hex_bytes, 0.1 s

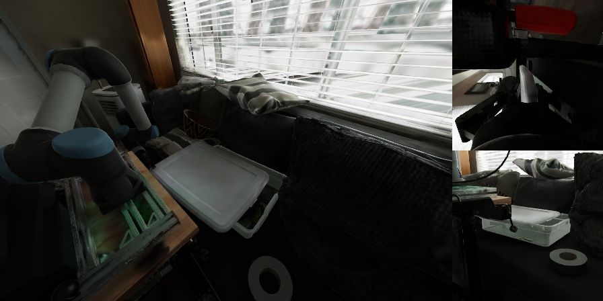R -446 603 644, 72 17 -67, -15 99 9, 36. Camera 905, -4 61 79, 100 6 0

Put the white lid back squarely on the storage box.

7FF84780A7577FB812759
